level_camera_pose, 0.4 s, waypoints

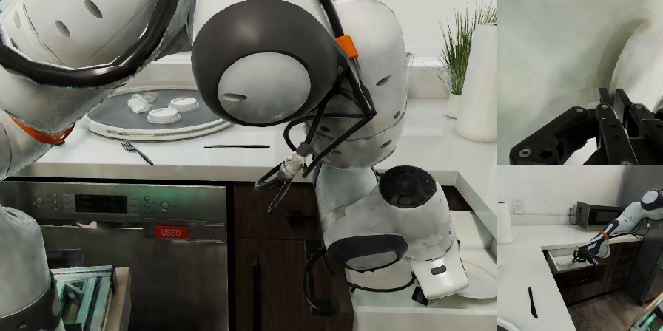R 350 547 694, 42 81 42, 56 -59 58, 8. Camera 667, 0 40 91, 100 0 0
R588637423542581542556441558008

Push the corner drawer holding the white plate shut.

R586637424541581542556441558028
